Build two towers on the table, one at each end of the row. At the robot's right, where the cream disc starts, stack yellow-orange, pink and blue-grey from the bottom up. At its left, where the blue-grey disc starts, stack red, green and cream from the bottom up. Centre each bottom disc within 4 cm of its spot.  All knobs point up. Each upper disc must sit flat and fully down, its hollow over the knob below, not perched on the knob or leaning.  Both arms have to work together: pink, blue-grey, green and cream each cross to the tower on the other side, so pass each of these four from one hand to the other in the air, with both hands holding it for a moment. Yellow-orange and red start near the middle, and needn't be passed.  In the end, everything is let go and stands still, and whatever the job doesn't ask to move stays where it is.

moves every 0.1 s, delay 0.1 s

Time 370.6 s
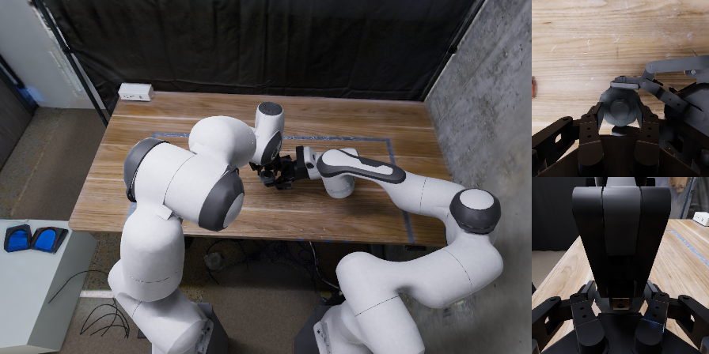C556 R504751422407537502502500600059e632683341 L506748423499600500600501497043e466620333

R500503501 L500479500
R499506501 L498475499
R499508501 L497474498
R506506501500502500490 L491477494
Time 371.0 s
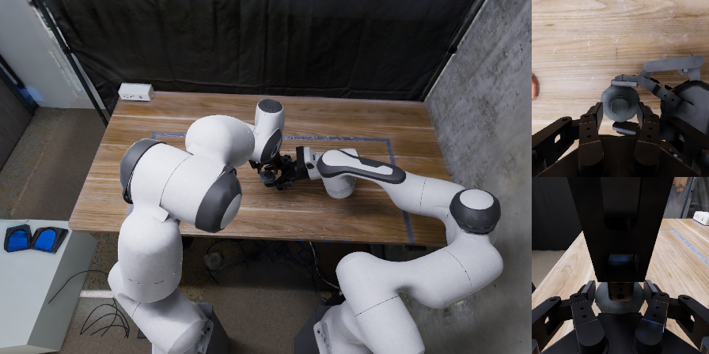C556 R505752422407537501502500600059e633684341 L506744423500600500600500497043e464618331

R513504502500503500490 L487480491
R527501503500505500490 L479481485
R540498502500506500490 L473480479
R539497500500505500490 L475483479
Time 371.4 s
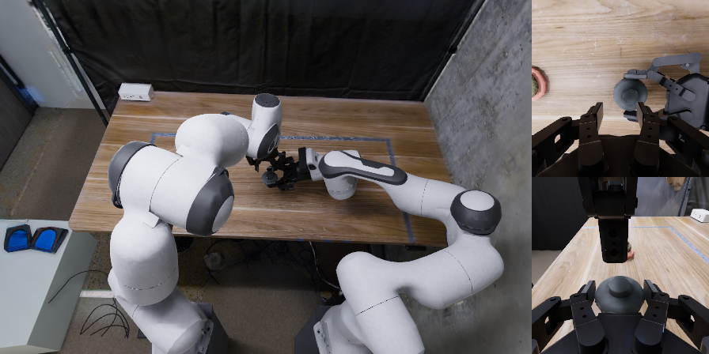C556 R510754424407537504505500600059e634684339 L502739421500600500600500496043e460616328

R543497497500505500490 L474482477
R544496495500505500490 L473482477
R545496494500506499490 L472482476
R547496493500506499490 L470482476
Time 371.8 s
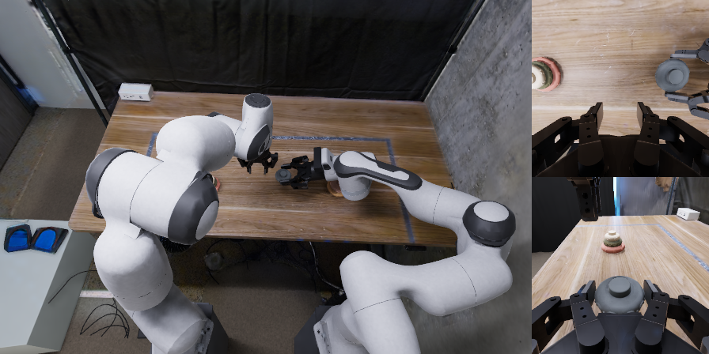C556 R523753426407536510511500599059e639684330 L496735416499600500600501496043e454612322

R548496492499506499490 L469482476
R548496492499506498490 L469482476
R548496492499505498490e511493463 L469483476
R548496492499505498490e509493464 L469483476
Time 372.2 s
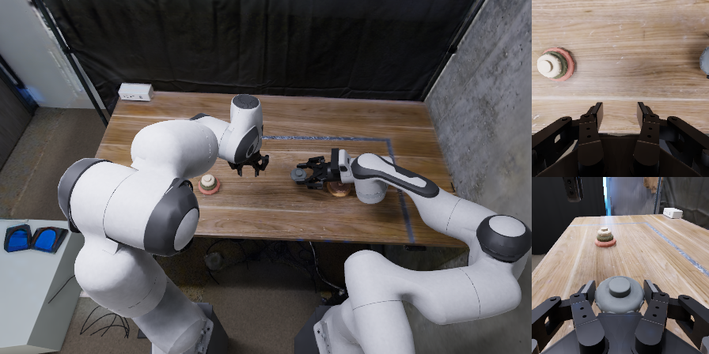C556 R538753427408536516517500598059e643684320 L488731411499600500600501496043e447610316

R547495493499505498490 L470483476
R547495496498506499490 L472484477
R547495497499506499490 L473485478
R547495498499506499490 L475486480
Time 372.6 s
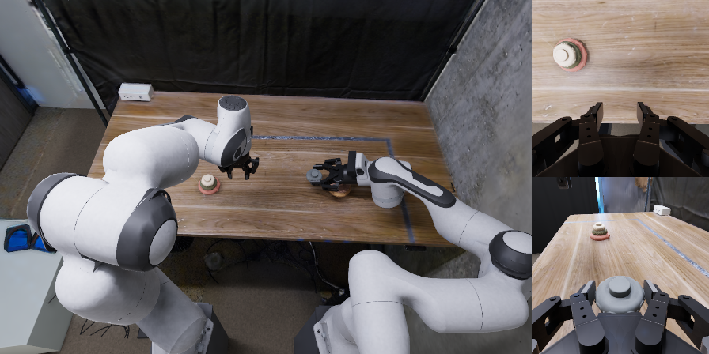C556 R553753426409536522523500597059e645684311 L480727405499600499600501497043e440608309

R548497499499506498490 L476487481
R546499499499505498490 L479488483
R542500499499505498490e502498480 L481489485
R528499498499503499490e501499486 L486491489
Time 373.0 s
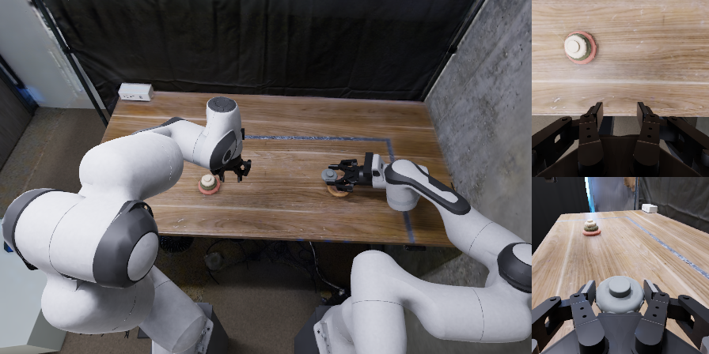C556 R567754427411537527529500596059e646684304 L475724401500600499600500497043e435608303

R522502498499503499490 L487492490
R517503499 L487493491
R516505500499502500490 L487494491
R515506499 L487494491
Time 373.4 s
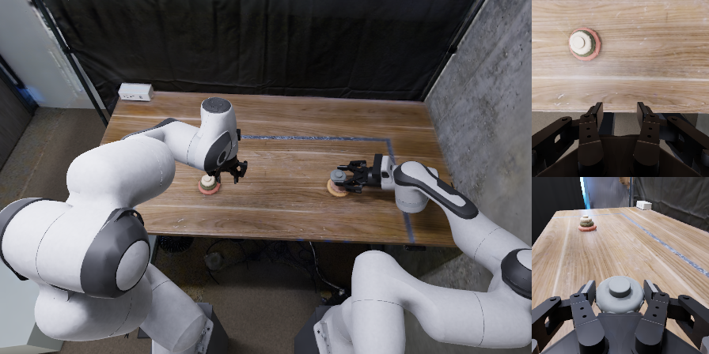C556 R573755427412538529531500595059e647684302 L472723399500600499600500497043e433608300

R511504499499502501490 L490494492
R507505499 L490494493
R504505499 L491494494
R502506499 L490495494
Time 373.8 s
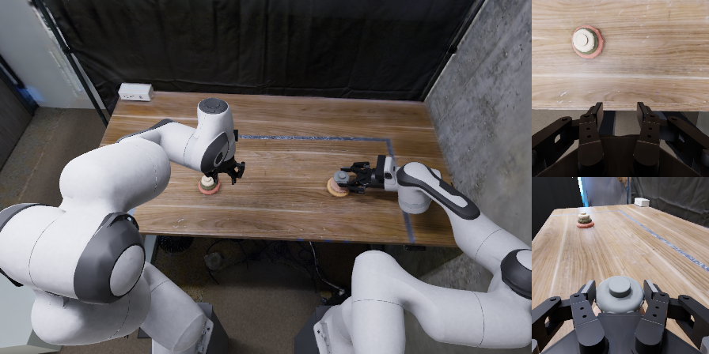C556 R576757427412538530532501595059e647685301 L471722398500600499600500497043e431608298

R502507499 L490495493
R502507500 L490495493
R502505500 L491495494
R501503501e500508497 L492495495
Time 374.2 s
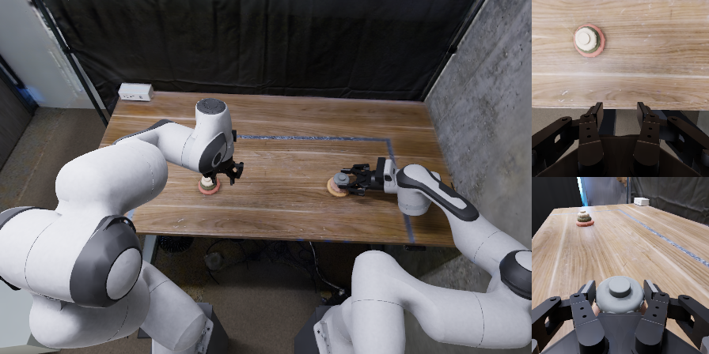C556 R577760426412538530533501595059e647686301 L470722397500600499600500498043e431608297

L493496496
L493496496
R501498501 L495497496
R501497500 L497498497
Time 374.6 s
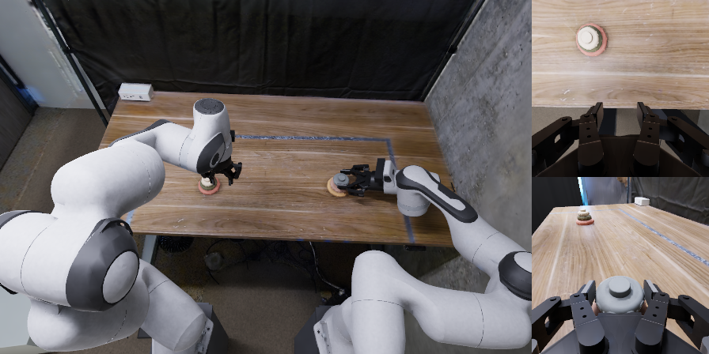C556 R576761426412537530532500595059e647688301 L468721397499600500600501498043e430608295

R501497500 L499499498
R501497500
R501497500
R501497500
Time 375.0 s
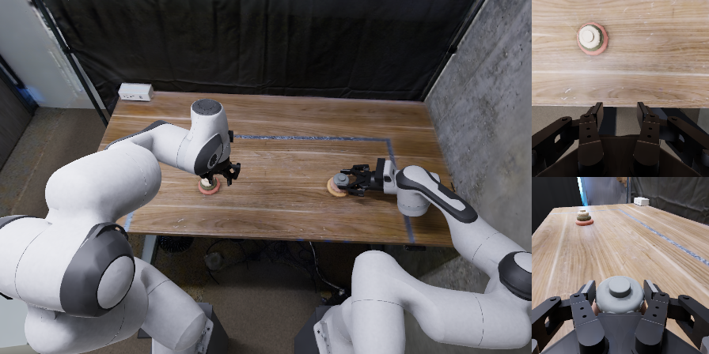C556 R577761427412538530533501595059e647688301 L468720396500600500600500498043e429609294

R500497500
R500498500
hold
hold
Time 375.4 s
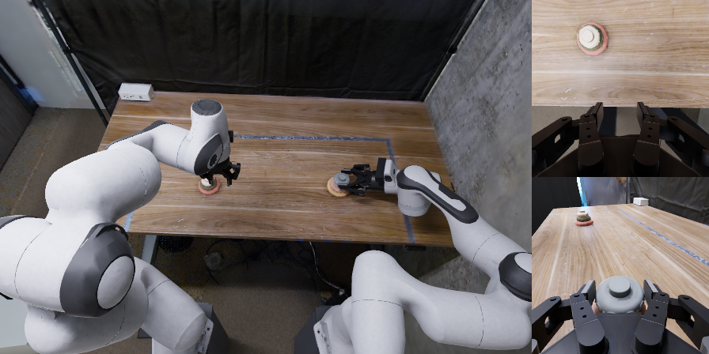C556 R577760427412537530533501594059e647688301 L468721396500600500600500497043e429609294

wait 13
R499501500
R499502500
R499503500
R499504500
R500505500
R500506500
R500507500 L500499502
R500510500 L500499502
R501512500
R501513501
R501511502
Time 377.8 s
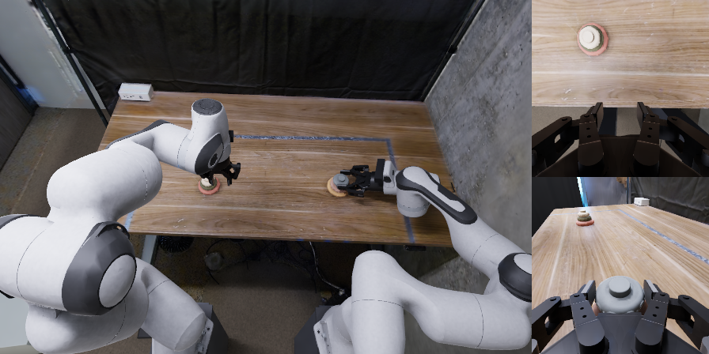C556 R576761426412537530533501595059e647689301 L468720396499600500600501497043e429608295

R502510503
R502510503
R501510503
R501510503
R501510503
R501509502
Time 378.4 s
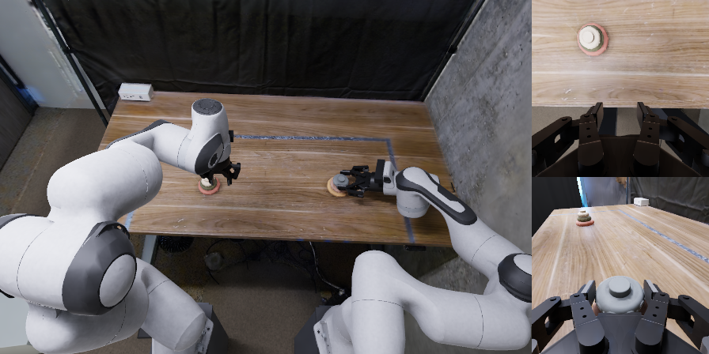C556 R576762426412537530533502594059e647690301 L468720396499600500600501497043e429608295

R501508502
R500504503
R500502503
R500502503
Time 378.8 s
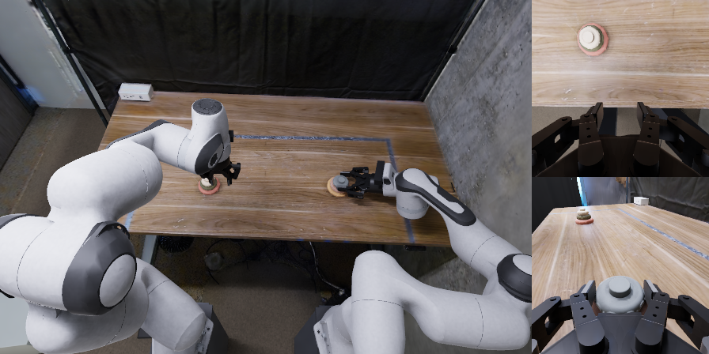C556 R577763426412537530533501594059e647690301 L468720396499600500600501497043e429608295

R500500502501500499521
R500498500500500499521
R500498500500501499526
R500498500500501499521
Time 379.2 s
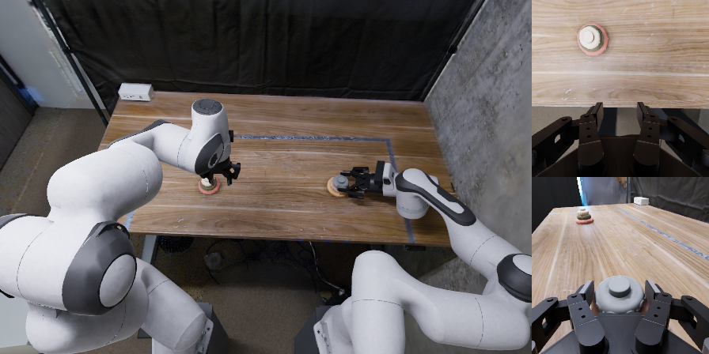C556 R577763426412537530533501594077e647690301 L468720396499600500600501497043e429608295

R500497500500500499509
R499497500
R499497500
R499497500
R499497500
R500497499
R500497499
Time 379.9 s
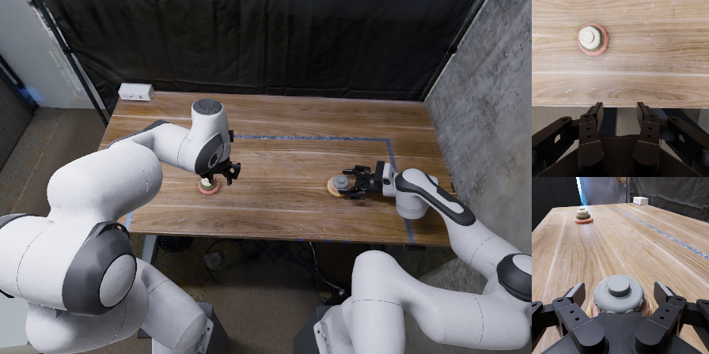C556 R576763426412537531533501594085e647690301 L468720396499600500600501497043e429608295

R500498499
R503492498
R506485496
R512470490
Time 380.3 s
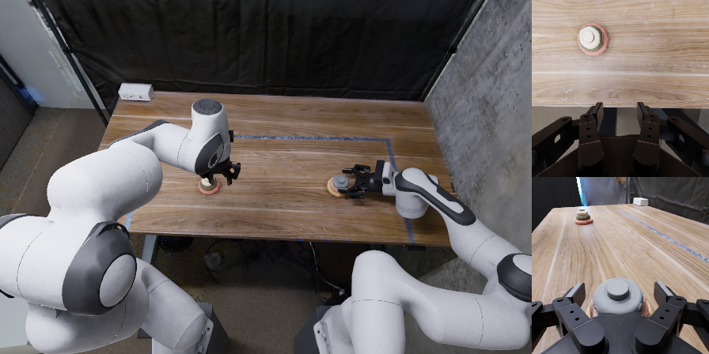C556 R576762427412537531533500594085e647689300 L468720396499600500600501497043e429608295

R518457482
R524448471
R527444463497500501500
R524451462496500501500
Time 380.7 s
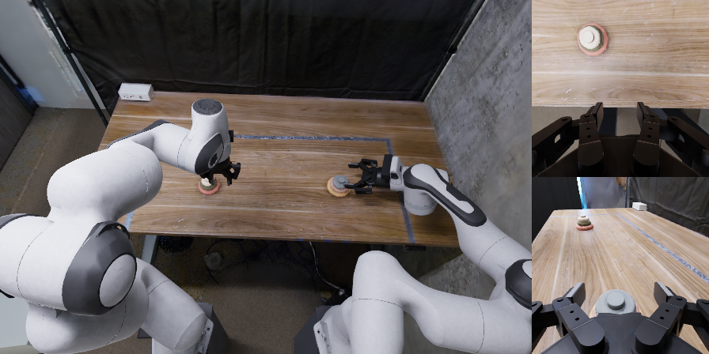C556 R582749424413537532533497594085e647684293 L468720396499600500600501497043e429608295

R520459464496501501500
R513469470496500502500e492479466
R509475475496500502500e493485474
R504483483497500503500
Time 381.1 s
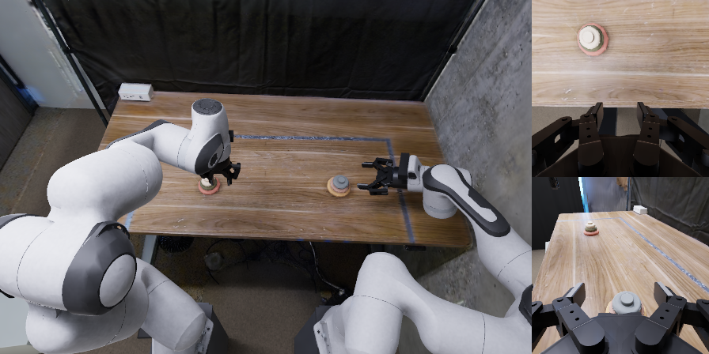C556 R588738416414539532533497594085e645678283 L468720396499600500600501497043e429608295

R502489489497500503500
R500494492497500503500
R499496494497500503500
R500496494497500503500
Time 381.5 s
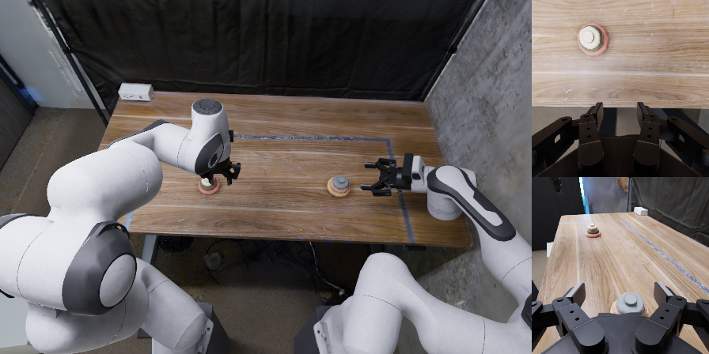C556 R589736414413539532533497594085e645677280 L468720396499600500600501497043e429608295

R501496495497500503500
R501496495498500502500
R502496496
R502497498
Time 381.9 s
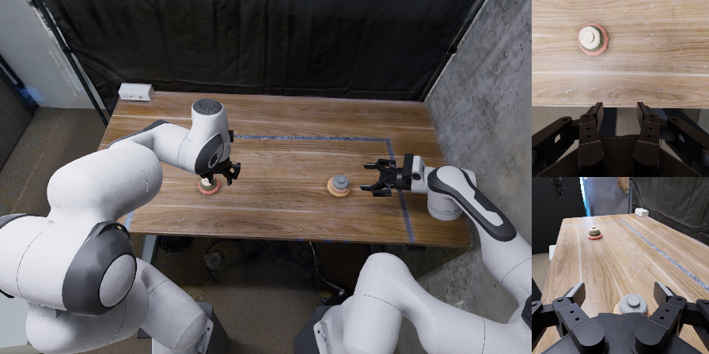C556 R589736413413537531533500594085e645676280 L468720396499600500600501497043e429608295

R501499499
hold
hold
hold
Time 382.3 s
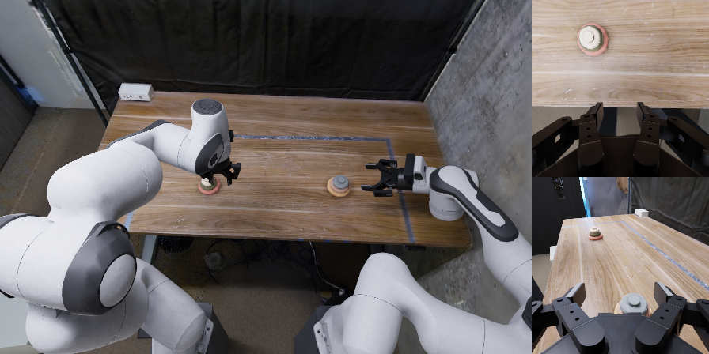C556 R589735413413538531534500594085e644676280 L468720396499600500600501497043e429608295

hold
hold
hold
hold
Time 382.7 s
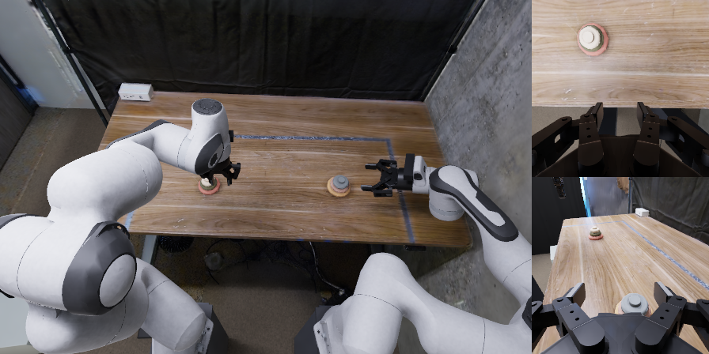C556 R589735413413538531533500594085e644676280 L468720396499600500600501497043e429608295

hold
hold
hold
hold
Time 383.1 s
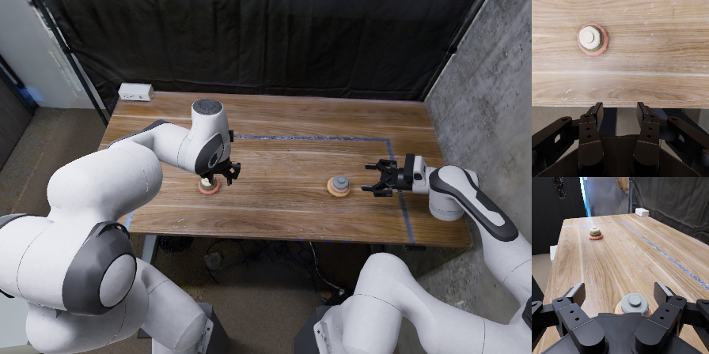C556 R589735413413538531533500594085e644676280 L468720396499600500600501497043e429608295

hold
hold
hold
hold
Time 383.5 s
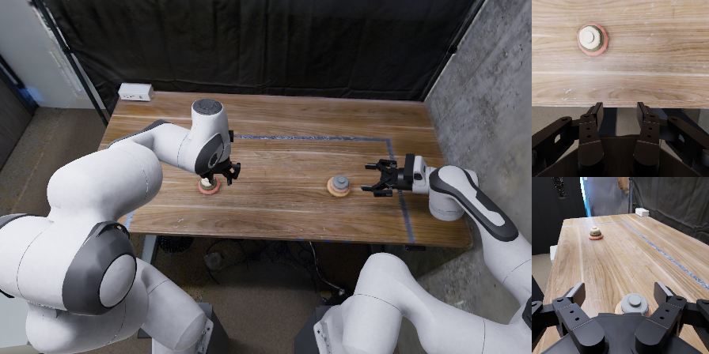C556 R589735413413538531533500594085e644676280 L468720396499600500600501497043e429608295

done
